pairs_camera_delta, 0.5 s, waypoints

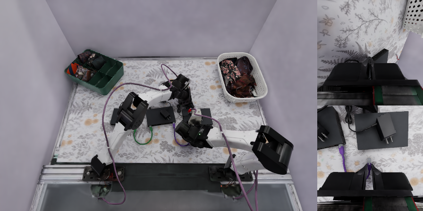R 171 146 985, 7 -20 98, 100 1 -7, 11. L 195 2 1083, 65 24 72, 76 -22 -61, 0. Camera 950, -2 -52 -85

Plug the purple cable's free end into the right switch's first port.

R: position x=-18 y=-15 z=+10 rotation rx=+2.3 ry=-3.9 rz=-2.5 grip=-11 | L: position x=+0 y=+0 z=+0 rotation rx=-0.1 ry=+0.1 rz=+0.0
